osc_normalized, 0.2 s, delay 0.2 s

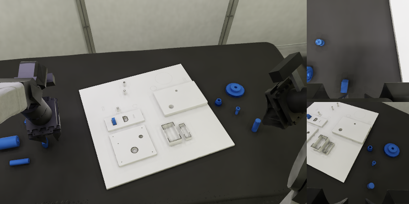R 283 -374 125, 57 41 -71, 57 -82 -1, 32. L 372 209 47, 37 3 -93, 6 -100 -1, 30. Camera -121 -5 711, 66 -10 -75, -16 -99 -1

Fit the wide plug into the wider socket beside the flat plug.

[0.000, 0.000, 0.000, 0.000, 0.000, 0.000, 0.16, 0.002, 0.007, 0.000, -0.003, 0.003, -0.005, 0.19]
